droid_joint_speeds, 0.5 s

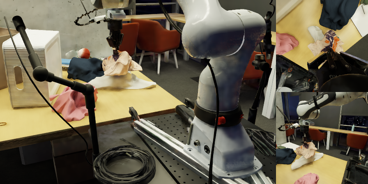R joints 16 49 -15 -68 12 115 136, 752 88 179, 0 -1 -100, 72 -70 0, 10. Camera -582 444 515, 87 -31 -38, -34 -94 0

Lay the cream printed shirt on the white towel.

[0.00, 0.00, 0.00, 0.00, 0.00, 0.00, 0.01, 0.55]
